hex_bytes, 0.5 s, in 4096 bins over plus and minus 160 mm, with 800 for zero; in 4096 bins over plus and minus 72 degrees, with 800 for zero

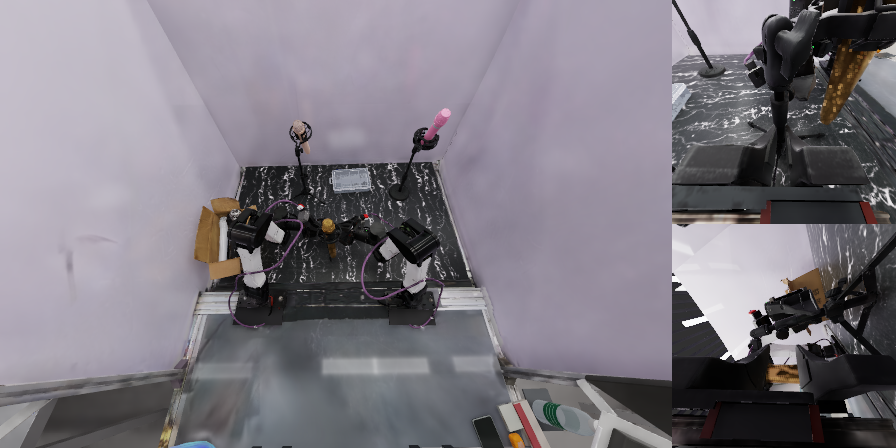R -23 828 451, -90 2 43, -14 92 -36, 44. L -68 881 474, 99 0 -11, -11 -1 -99, 13. Camera 977, -2 87 50, 100 2 0

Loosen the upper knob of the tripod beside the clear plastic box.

7FA7F78F97FA8067FE7EA7FD800800803800801FFF
